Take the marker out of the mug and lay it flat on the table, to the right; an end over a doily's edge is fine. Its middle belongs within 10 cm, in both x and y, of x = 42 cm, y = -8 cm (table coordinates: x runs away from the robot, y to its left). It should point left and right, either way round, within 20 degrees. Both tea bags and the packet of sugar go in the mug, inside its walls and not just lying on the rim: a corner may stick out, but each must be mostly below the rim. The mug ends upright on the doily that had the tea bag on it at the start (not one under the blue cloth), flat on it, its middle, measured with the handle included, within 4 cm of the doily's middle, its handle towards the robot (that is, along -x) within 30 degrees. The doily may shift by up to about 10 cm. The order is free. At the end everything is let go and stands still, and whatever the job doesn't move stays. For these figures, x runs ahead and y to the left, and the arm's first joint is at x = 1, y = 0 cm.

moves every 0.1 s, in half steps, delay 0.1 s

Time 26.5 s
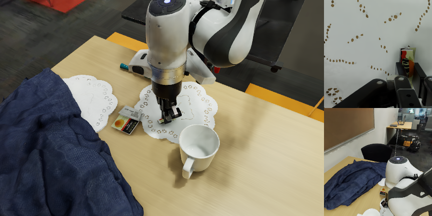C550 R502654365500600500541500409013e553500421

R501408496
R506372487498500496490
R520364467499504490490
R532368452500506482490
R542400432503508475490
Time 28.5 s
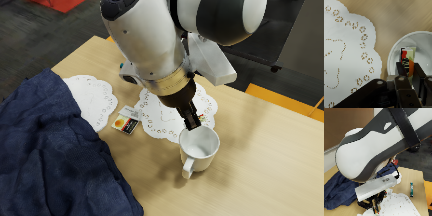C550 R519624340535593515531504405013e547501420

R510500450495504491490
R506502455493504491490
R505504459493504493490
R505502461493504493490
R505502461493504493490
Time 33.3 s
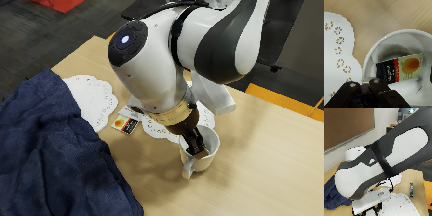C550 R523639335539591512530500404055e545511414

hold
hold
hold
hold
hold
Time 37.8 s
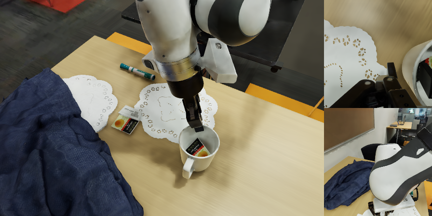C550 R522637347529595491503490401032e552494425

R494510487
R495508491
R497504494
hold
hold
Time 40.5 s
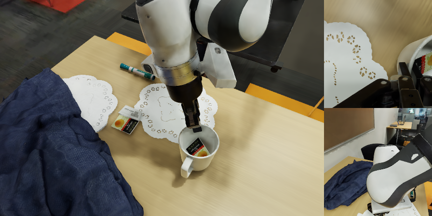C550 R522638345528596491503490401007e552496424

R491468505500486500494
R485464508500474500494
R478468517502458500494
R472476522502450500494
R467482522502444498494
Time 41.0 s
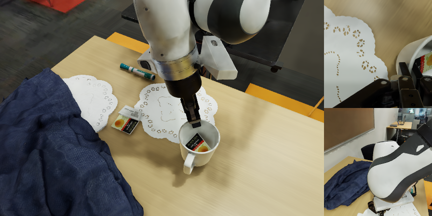C550 R520634348528596495519489402007e552494425

R464484521502442498494
R462486517504440498494
R463486511504440498494
R465486506502440498494
R464490505502440500494
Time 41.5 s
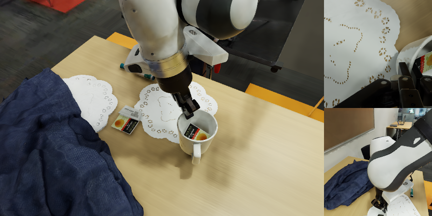C550 R516632352528596504549489413007e549493426

R464492505502440500494
R466496504504440499494
R466498502504440499494
R464500503504440499494
R466502500504440501494
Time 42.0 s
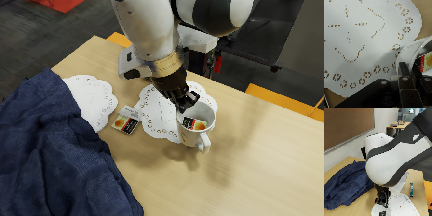C550 R512630355525596513577488437007e547493425

R468504498506440501494
R469506498506440501494
R471508496506440501494
R471508496506440499494
R471508496506440499494
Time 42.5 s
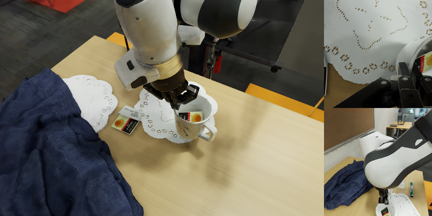C550 R508629357517596522595489472007e547494425

R471506496504440501494
R473506495504440501494
R475506495504440501494
R479506495504440501494
R479506493502440502494
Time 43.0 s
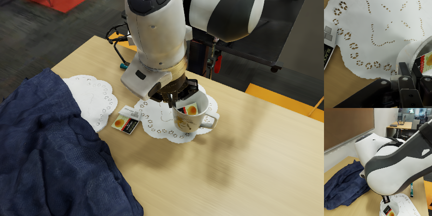C550 R506630359509596528599488508007e547495424

R481506492501440504494
R481506492501440504494
R485506496501440504494
R490506499501440504494
R492504503501440504494
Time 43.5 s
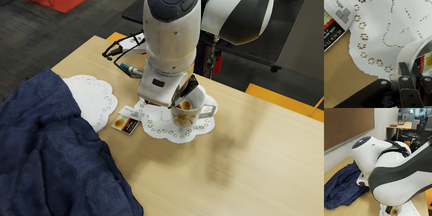C550 R504631359499596529591488540007e548494424

R495502505500440502494
R497498506498440502494
R499496508498440502494
R501496510498440502494
R503496512498440500494
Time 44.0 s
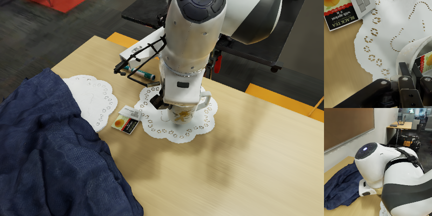C550 R504632360488596527571489570007e550493426

R505496511498440500494
R506496513500440500494
R506496515500440500494
R508496515498440500494
R510496515498440500494
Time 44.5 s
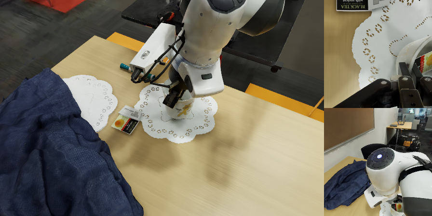C550 R506633364479596521538489592007e551489429

R507502511498448500494
R507506507498458500494
R502506502498472500494
R499508496498482502494
R497510492498488502494
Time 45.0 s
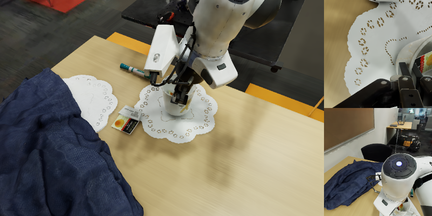C550 R508635367475596515516489598007e552487431

R497512488498492502494
R496516486498494502494
R494514487
R492514485
R490512485
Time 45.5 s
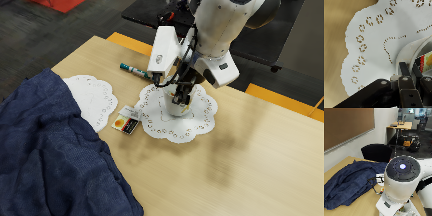C550 R508637367475596514514489598007e552487431

R490510483
R490510483
R490508483
R490508485
R492506487
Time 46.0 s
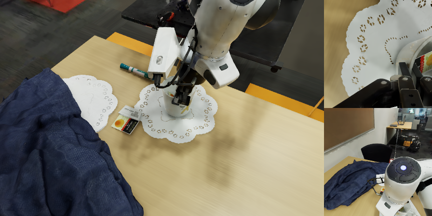C550 R508637367474596514512489599007e552487431

R492506487
R493506491
R495506495
R498506498
R500504500
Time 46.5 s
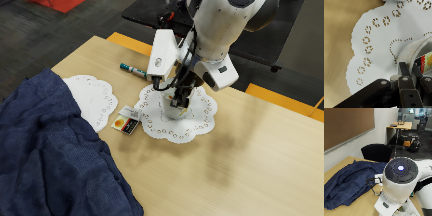C550 R507637365474596513512490599007e551488430

R500504502
hold
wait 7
R501502504500500500522
R501502504502500500522
R501502504502500500521
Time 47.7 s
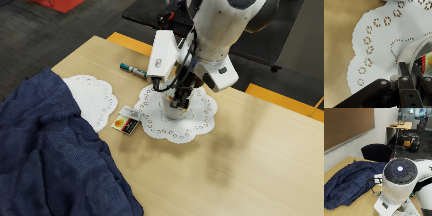C550 R507638366474595514512489599016e552489430

R502496500500500500512
R503490494
R503486492
R503486494
R504488499
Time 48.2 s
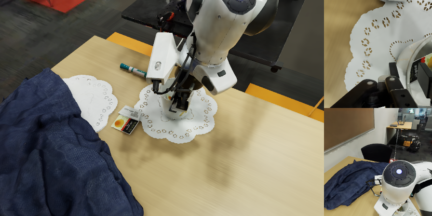C550 R507639365473595514512489599028e552490429

R504490501
R504492503
R503494506
R503496508
R505478509
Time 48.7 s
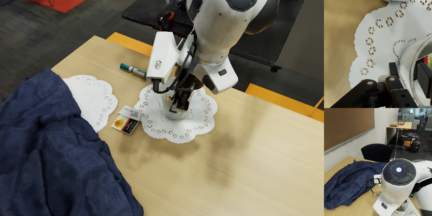C550 R507638364473596513512490599028e552489430

R507458507
R499436506499502496500
R491420507498506496500
R460436517491516491500
R433458527486522486500
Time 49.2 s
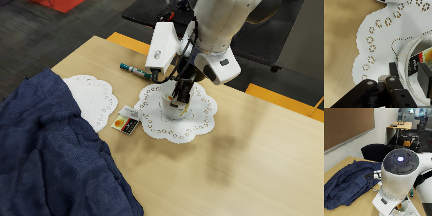C550 R507631364475596512514492599028e550485433

R429482531486522484500
R419498528484524482514
R418508522479526480514
R427510515480524482512
R425516513477524481515
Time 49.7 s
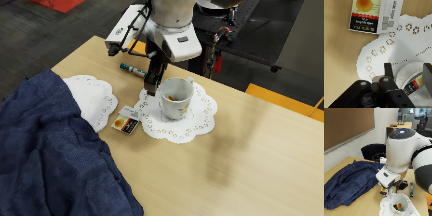C550 R492626369485599507530498595041e541481438

R421520514475526481512
R435518510478522485512
R446544507482516488507
R460568503487512492500
R475578497489508493500
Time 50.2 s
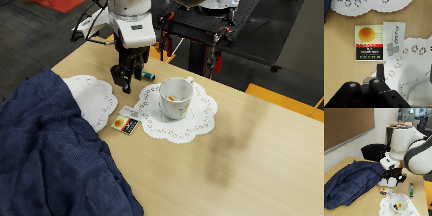C550 R479629373495600497544505589056e531481439

R483594494494504497500
R487598490
R488594483
R488584481
R486574482
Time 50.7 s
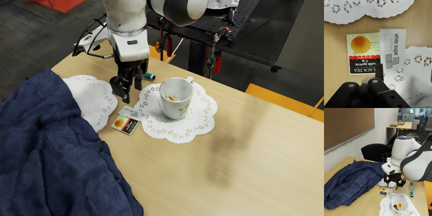C550 R478641374497600495547506588057e525487434

R486564484
R484554484
R484548486
R486542486
R486540488
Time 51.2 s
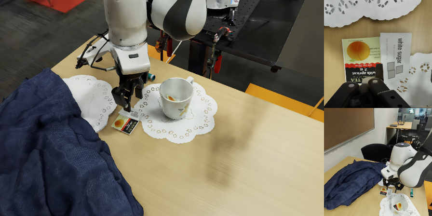C550 R478649374497600495547506588057e523493430

R488540487
R488542487
R486538488
R487532490
R487528490
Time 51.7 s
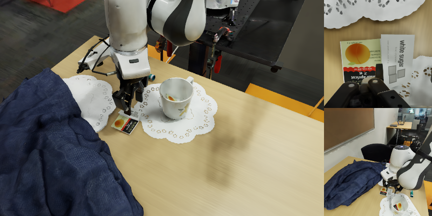C550 R478652374497600495547506588057e522495429

R489524489
R489522489
R489522489
R489520493
R491516495
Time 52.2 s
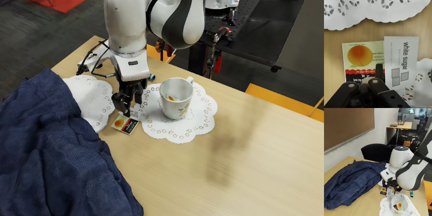C550 R477653373497600494547507588057e521496428

R496508497
hold
R502496498
R502494500
R502494502
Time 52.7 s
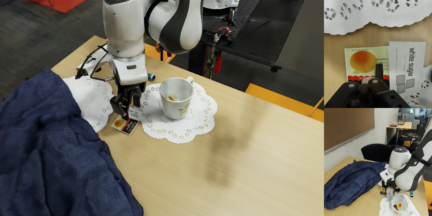C550 R476655372497600494547507588057e520499426

R502496502
R502496504
R502496504
R502496504
R502496504
R502496504
R502494504
R502492504
R502494504500500500494
R502494504500500500494
R502496504500500500494
R502496504
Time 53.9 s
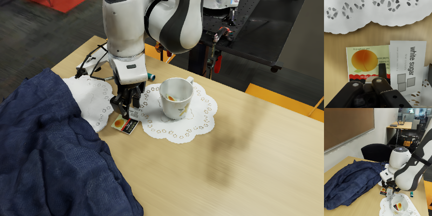C550 R476655372497600493547507588050e520498427

R502498504
hold
hold
hold
hold
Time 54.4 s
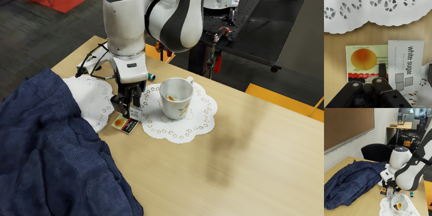C550 R477654372497600493547507588050e521498427

hold
R500500498500500500479
R500500498500500500479
R500500498500500500481
R500500498500500500491
hold
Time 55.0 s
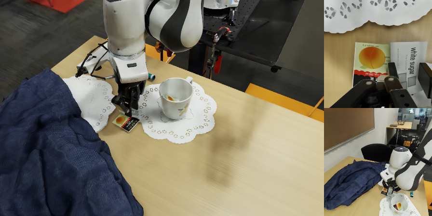C550 R477654372497600493547507588030e521498427

hold
hold
hold
hold
hold
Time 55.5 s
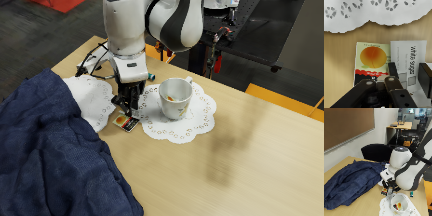C550 R477654372497600493547507588030e521497427

hold
R500478500
R500454500
R500412500502500500495
R501374504502500500495
R513358508504502498473
R526354515504502498478
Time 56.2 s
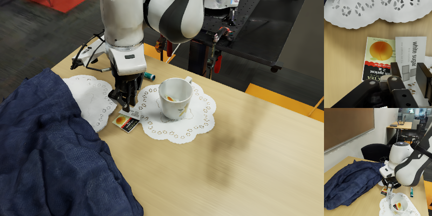C550 R476645370496600492546509588024e524492430

R550382526506502497477
R569412532508502497487
R587448535510500497500
R597474536512500497500
R581488532512500498500
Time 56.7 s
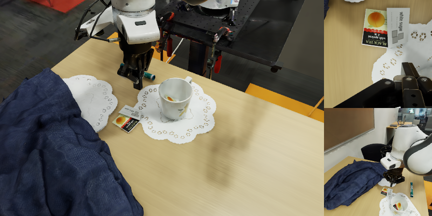C550 R488626371498600493545507589000e534479441

R572492529510502499500
R562492526510502499500
R556492525508502499500
R543490523508502499500
R537488522508502499500
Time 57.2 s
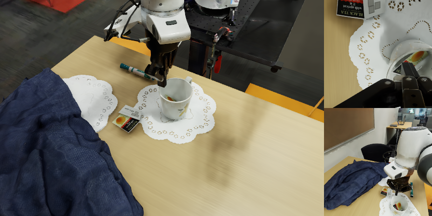C550 R501627373500600496544504590000e539477444

R529488519506502501500
R522488517506502501500
R520490518506502501500
R516490516506502501500
R514490516506502501500
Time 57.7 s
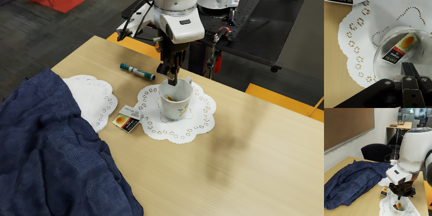C550 R507627374500600497544502590000e540476445

R514490514506502501500
R512490515506502501500
R506490513506502501500
R502490514
R496492513
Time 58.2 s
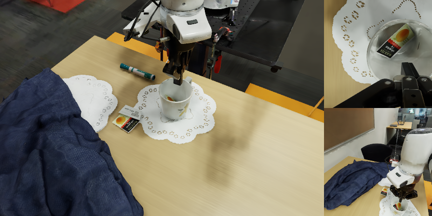C550 R510627374501600498543502590000e541475446

R496492513
R494492513
R496492513
R495492509
R499492506
R500496502
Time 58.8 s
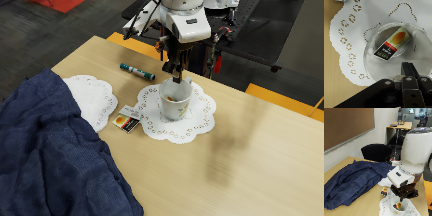C550 R509626376500600500544500590000e541475446

hold
hold
hold
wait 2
R475504497500500500514
R451504496500500500511
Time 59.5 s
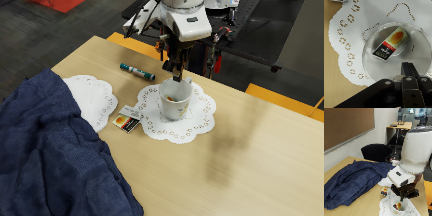C550 R509625376500600500545500590002e541475447

R425506493500500500530
R404510488500500500521
R395514485500498498519
R393522481500498498532
R395528479500498498523
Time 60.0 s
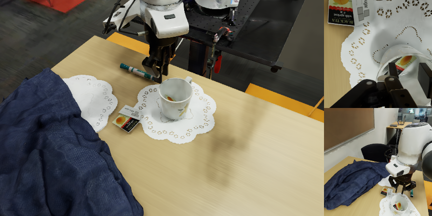C550 R494624377499600500546500589032e537476446

R408530477500498498520
R424544475500498498518
R442552475499498496509
R457558475
R469554476
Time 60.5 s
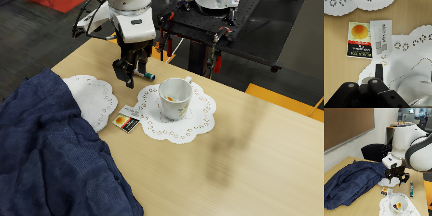C550 R481627377498600500547500588057e532480441

R479552476
R485546478
R489542477
R489540477
R489538477
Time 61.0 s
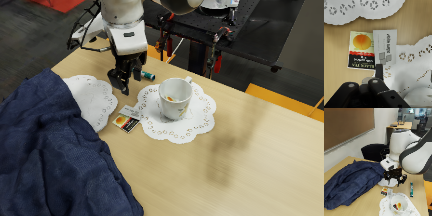C550 R478633376499600502547498589057e530484437

R487538477
R487538477494498499500
R487534479494498499500
R489528479494498499500
R491524479494498499500
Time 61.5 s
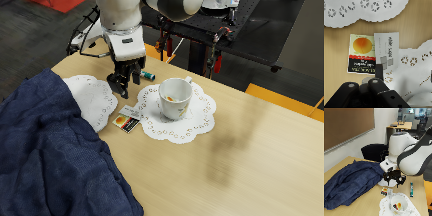C550 R477636376500600503546498589057e529486435

R493520479494498499500
R493520479494498499500
R494520481494498499500
R494518483
R495514489
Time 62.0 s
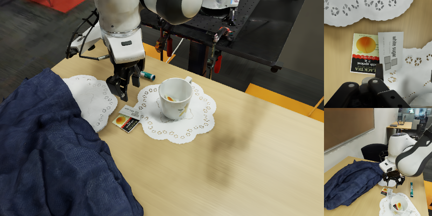C550 R477638374500600501546499589057e528487434

R495508495
hold
hold
R502494500
R502494502
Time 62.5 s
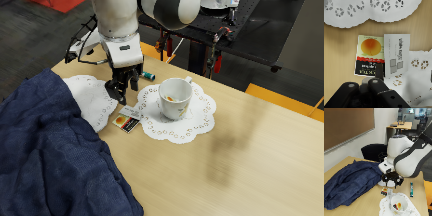C550 R476640373500600500546500589057e527489432

R504496501
R504496501
R504496501
R502496502
R502496504
R502496504
R502510502496498502500
R502526502494498503500
R500542502491496505493
R499556504491496505493
R495560505493496505494
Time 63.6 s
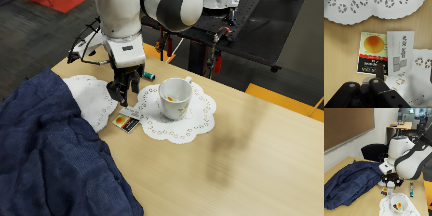C550 R477642372499600496545504589052e526490432

R493550505495496505500
R492544503
R494538501
R496534499
R496532499
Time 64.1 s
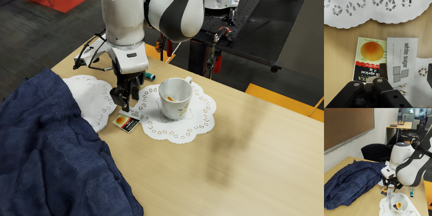C550 R477649373497600494543507590049e523493429

R494532497
R493532495
R493532493
R491528493
R491524493
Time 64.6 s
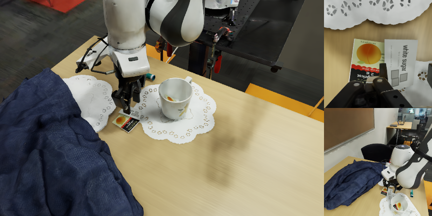C550 R477651374497600494543507590049e522495428

R491520493
R493516493
R493514495
R493514495
R496512497
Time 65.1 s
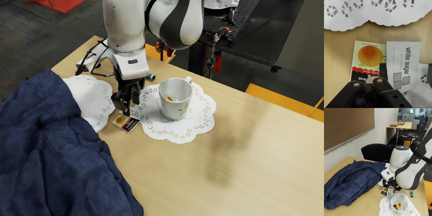C550 R476653373497600493543507590049e522496427

R498506498
hold
hold
R502496500
R502496502
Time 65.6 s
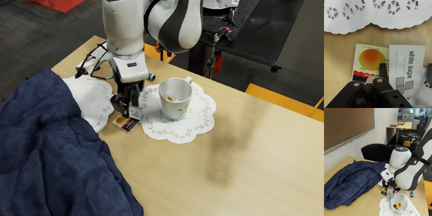C550 R476654373497600493543508590049e521498427

R502496502
R502496502
R502496502
R502496502
R502496502
R502496502
R500500502
R500504502
R500504502
R500504502
R500504502
R500504502
R500504502
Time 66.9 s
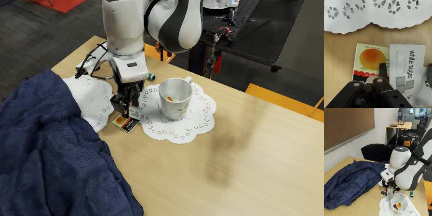C550 R476654373497600493543508590049e521498427

hold
R500504502
hold
hold
R498502500500500500480
R500502500500500500480
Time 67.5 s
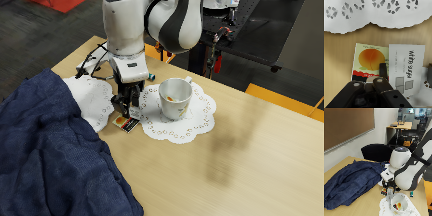C550 R476655373497600493543507590047e521498427

R500500500498500500482
R500500498498500500491
R500500500500500500493
R500500500500500500493
R500500500500500500493
